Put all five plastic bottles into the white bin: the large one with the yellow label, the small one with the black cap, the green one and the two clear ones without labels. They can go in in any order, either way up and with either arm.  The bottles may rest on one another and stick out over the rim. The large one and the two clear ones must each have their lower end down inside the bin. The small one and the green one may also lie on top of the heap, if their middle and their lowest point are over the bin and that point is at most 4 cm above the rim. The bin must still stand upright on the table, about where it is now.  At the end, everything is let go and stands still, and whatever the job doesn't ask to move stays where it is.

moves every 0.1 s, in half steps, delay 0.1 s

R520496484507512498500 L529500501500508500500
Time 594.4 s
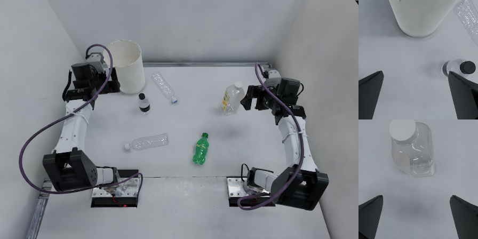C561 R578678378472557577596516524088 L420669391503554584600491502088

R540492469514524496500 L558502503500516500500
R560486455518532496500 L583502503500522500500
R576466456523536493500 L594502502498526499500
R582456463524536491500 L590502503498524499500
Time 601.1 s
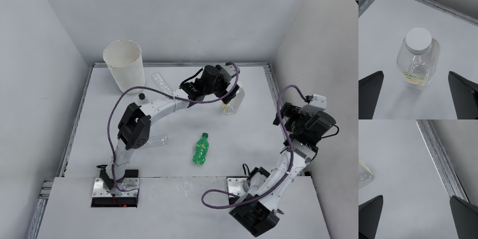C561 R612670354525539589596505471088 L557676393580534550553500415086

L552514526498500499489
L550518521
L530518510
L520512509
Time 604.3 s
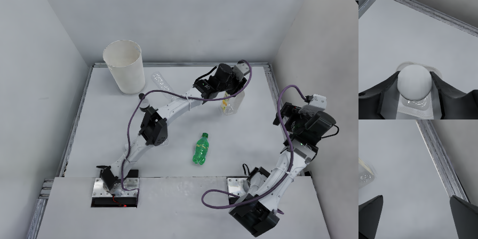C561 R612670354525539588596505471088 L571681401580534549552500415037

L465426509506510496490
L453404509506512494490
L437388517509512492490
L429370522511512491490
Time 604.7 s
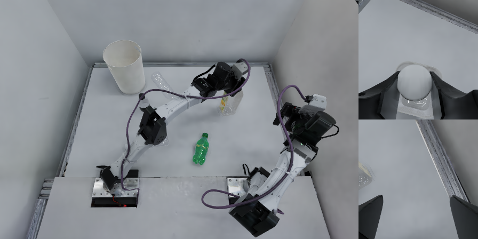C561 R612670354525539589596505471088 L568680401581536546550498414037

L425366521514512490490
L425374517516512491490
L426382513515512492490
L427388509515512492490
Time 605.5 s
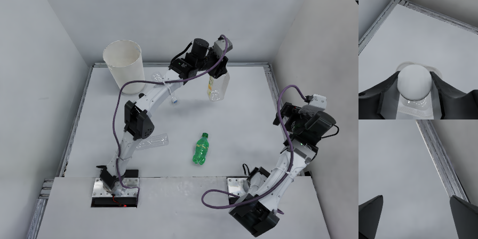C561 R612670354525539589596505471088 L547658409583532545548499412037

L420406505515510494490
L421410503515510494490
L422410501515510492490
L420410500517510493490
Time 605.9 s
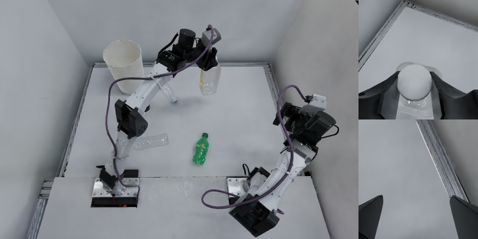C561 R612670354525539589596505471088 L536650412584530545547501412037

L418412500517508493490
L420416500516508495490
L420424498516506495490
L420426498516506495490
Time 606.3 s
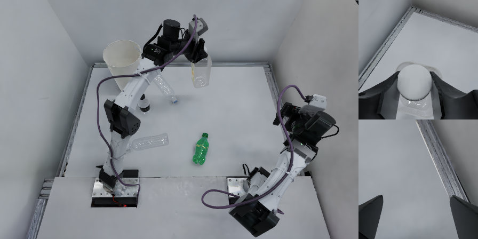C561 R612670354525539589596505471088 L524641415584526547548503412037

L419422496519506494490
L417414495521506494490
L418418493521506494490
L419422496521504494490
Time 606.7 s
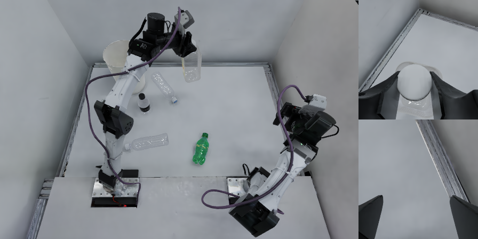C561 R612670354525539589596505471088 L512634416584523549549505413037

L420424494521504494490
L420424492520504496490
L419426489522502497490
L421428490522502497490
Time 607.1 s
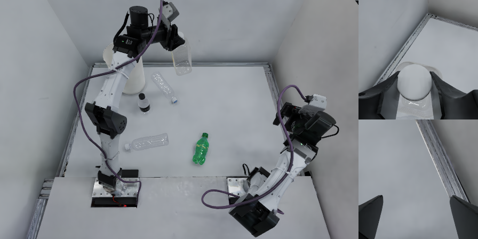C561 R612670354525539589596505471088 L499627418583518552552509415037

L420424488524500498490
L418422487526500498490
L418426487526500498490
L417432489525498500490
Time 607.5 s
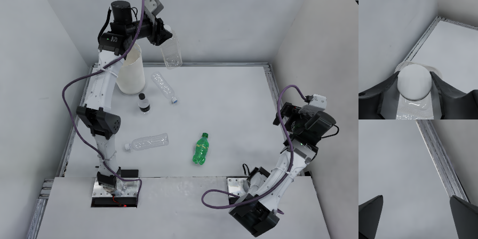C561 R612670354525539589596505471088 L487620419581514557555513418037

L419436489525498500490
L418436491527498501490
L418438491527496501490
L417438491527496503490
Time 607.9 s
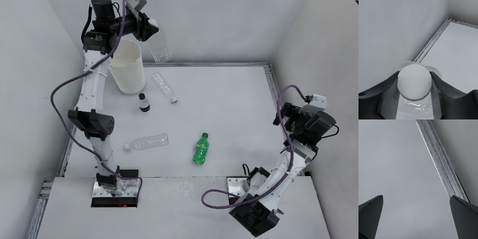C561 R612670354525539589596505471088 L474614419578510561559517421037

L417442491528496505490
L417444491528496505490
L415448490527494507490
L413450487527494507490
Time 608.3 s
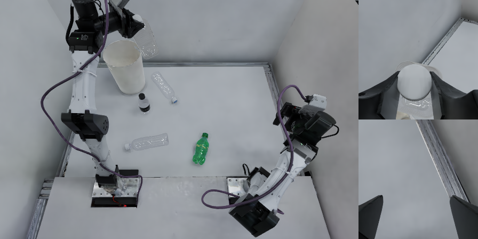C561 R612670354525539589596505471088 L460611420574508566564521426037

L413460487525496508490
L414470492522496510490
L421482496520498509490
L433492498516500510490
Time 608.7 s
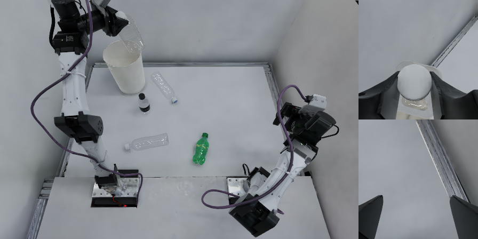C561 R612670354525539589596505471088 L446608420570505571568526432037

L448494497514504509490
L468484493515506507490
L476488496513506506490
L477492499511506506490
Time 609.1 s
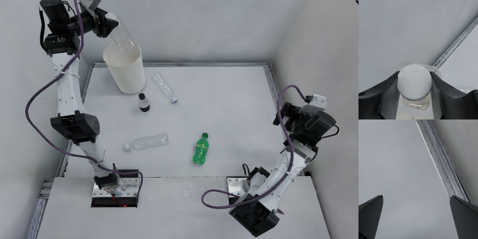C561 R612670354525539589596505471088 L438609421568505573569528433037

L474498502508504507490
L473500504508504507490
L475502506506504506490
L477506507505504504490
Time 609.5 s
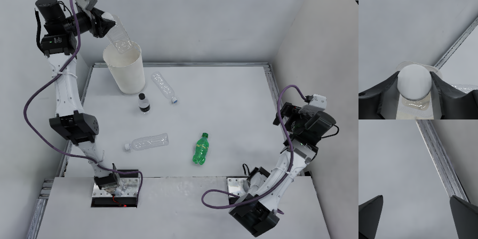C561 R612670354525539589596505471088 L435609420568505573569530434037

L477508507505504504490
L476510509503504503490
L480510510503504503490
L486508510503504503490
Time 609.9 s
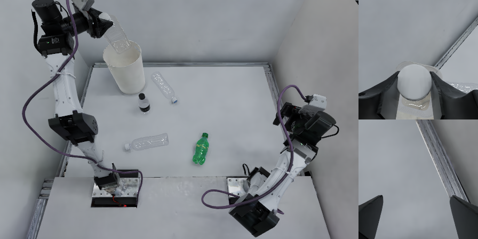C561 R612670354525539589596505471088 L433609420568505573569530434037

L490510511503504503490
L490510511503504503490
L490510511503504503490
L490510511503504503490
L490508511
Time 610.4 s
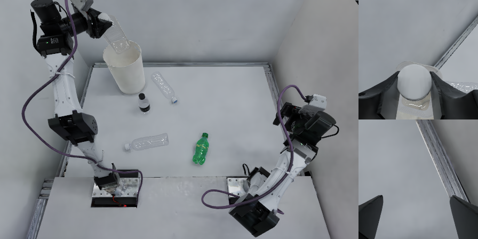C561 R612670354525539589596505471088 L432609420569505572568531433037

L493502508
L499492502505502504490
L504482495508502503490
L504482493506500502490
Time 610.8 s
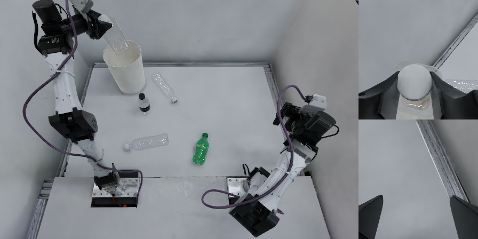C561 R612670354525539589596505471088 L431612422570505572567531433037

L502492494
L502494494
L501494496
L501496496
L501496496
L501496496
L501496496
L501496496
L501496496
L501496496
L501496496
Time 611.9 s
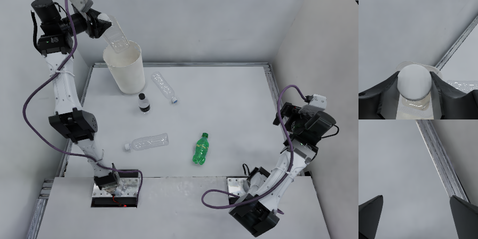C561 R612670354525539589596505471088 L431611422570505571566533433037

hold
hold
L499506502
L501506503
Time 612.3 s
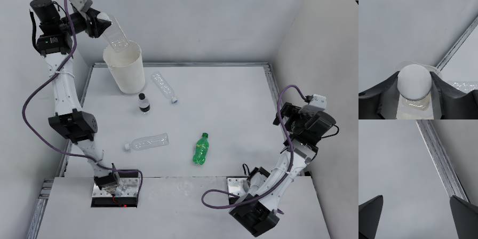C561 R612670354525539589596505471088 L431609421570504571566533433037

L501506503
L501534511492500499490
L498562518485500499490
L497588527479500499490
L498596531479500499490
L500596530481500500490
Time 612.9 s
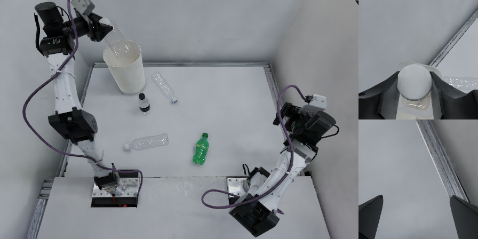C561 R612670354525539589596505471088 L430617423569508572567528432037

L504602533480502502490
L504600533482502502490
L501596534484502503490
L501614540478502501490
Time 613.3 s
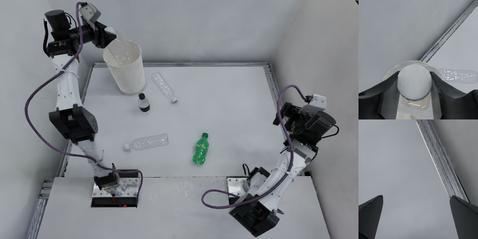C561 R612670354525539589596505471088 L431628425569515571568522430037

L500626544477502500490
L499634546475502500490
L500636544473502499490
L501632540475502498490
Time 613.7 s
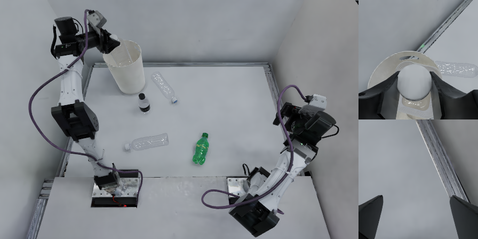C561 R612670354525539589596505471088 L431641429569521569568516428037

L502628539475504498490
L504624533475504498490
L504612533479504499490
L504598527481504500490
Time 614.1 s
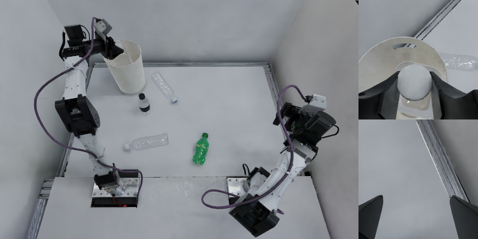C561 R612670354525539589596505471088 L430656433569527567568508427037

L504572518487504500490
L506560515489504501490
L506552513492504499490
L506554513490504499490
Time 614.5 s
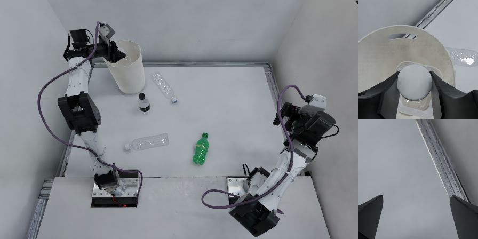C561 R612670354525539589596505471088 L430663435569531566568504427037

L506558515490504499490
L506560515490504499490
L506558515490504499490
L506552513490504499490
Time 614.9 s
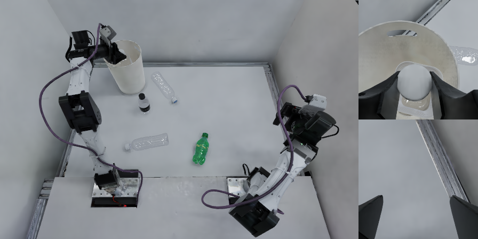C561 R612670354525539589596505471088 L430667436569533565568503427037

L507550511490504499490
L505544510492504497490
L506536508494504498490
L506530506494504498490
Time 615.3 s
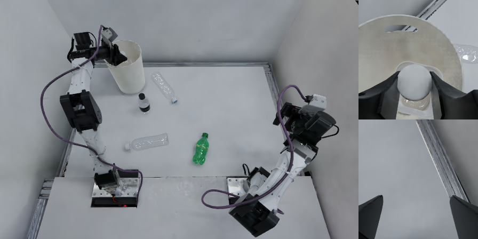C561 R612670354525539589596505471088 L430670437569534564568501427037

L506528506494504498490
L506528506494504498490
L506528506496504499490
L506526506
L505516504
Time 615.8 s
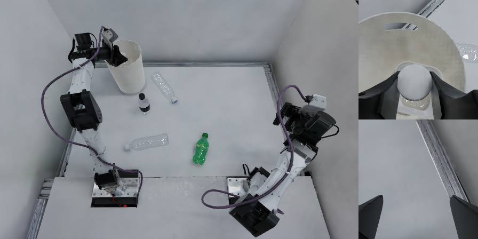C561 R612670354525539589596505471088 L430673437569535563568500426037

L504502501
L503494499
L503494499
L503494499
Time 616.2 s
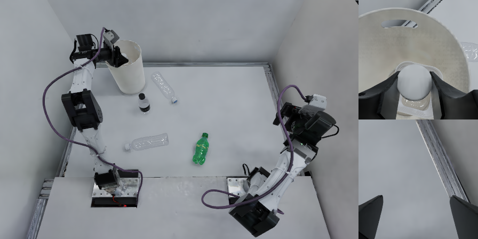C561 R612670354525539589596505471088 L431674438569535563567500426037

L503494499
L503496499
hold
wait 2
L500498500501500498515
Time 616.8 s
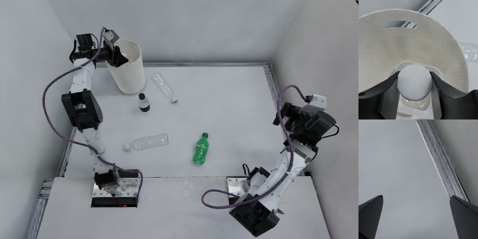C561 R612670354525539589596505471088 L431674438570535563567500426037

L500500500500500500515
L500500500500500500515
hold
hold
